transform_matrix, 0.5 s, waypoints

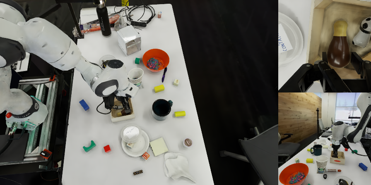R 518 -12 37, 6 -25 -97, -26 93 -26, 47. Camera 565 -399 999, 3 45 -89, 100 -8 -1
matrix: -0.964 -0.258 0.065 0.518 -0.266 0.931 -0.249 -0.012 0.004 -0.257 -0.966 0.037; gripper: 0.047

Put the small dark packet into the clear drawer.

matrix: -0.964 -0.259 0.064 0.516 -0.267 0.931 -0.249 -0.012 0.004 -0.257 -0.966 0.038; gripper: 0.049
